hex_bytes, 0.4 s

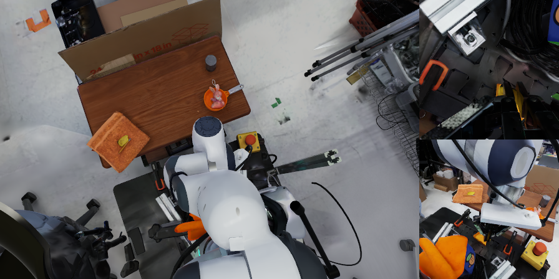R 4 1082 64, 2 96 -29, -58 -23 -78, 9. Camera 1154, 0 99 17, 100 0 0

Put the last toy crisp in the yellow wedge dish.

70085D8AC8EC8005DCFFE
